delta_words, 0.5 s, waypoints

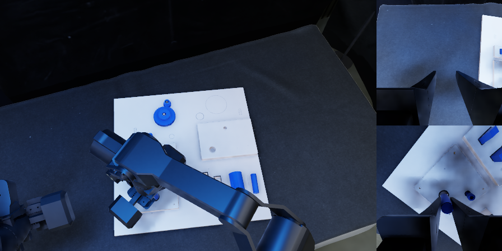R -82 719 182, -1 100 1, 62 0 78, 12. L -308 614 125, -17 83 54, 95 0 30, 32. Camera 771, 0 90 44, 100 0 0

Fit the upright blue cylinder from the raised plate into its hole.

R left 3 down 5 away 2 tipaway 0 close 6 L right 0 close 1
